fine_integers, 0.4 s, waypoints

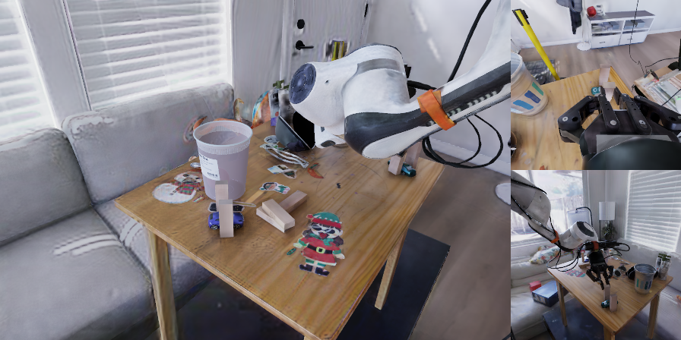R 461 -163 70, -36 -75 -56, -90 43 0, 24. Camera 332 591 434, 48 -70 -52, -82 -57 1
46072,-16276,6956,11920,-18937,6298,2383

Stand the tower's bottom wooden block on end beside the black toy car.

46161,-16324,6760,11942,-18923,6247,5066
